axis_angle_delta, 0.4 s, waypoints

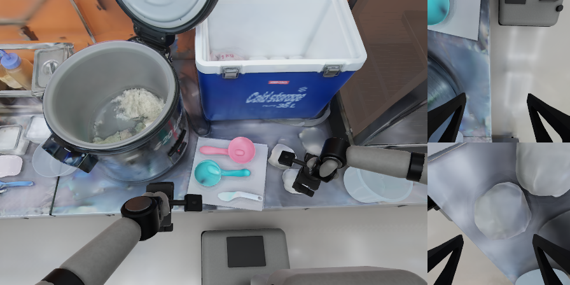R 305 -140 72, -1 0 -100, 86 -52 -1, 88. L 204 312 182, 0 1 -100, -100 0 0, 78. Camera 94 183 900, 40 -2 -92, -4 -100 1

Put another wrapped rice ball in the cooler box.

right position: 0.9 -0.3 -3.6; rotation: -0.62 -0.78 -0.13 0.5; gripper: 9.0
left position: -0.2 0.0 -0.1; rotation: -0.12 0.99 -0.09 0.2; gripper: 8.0
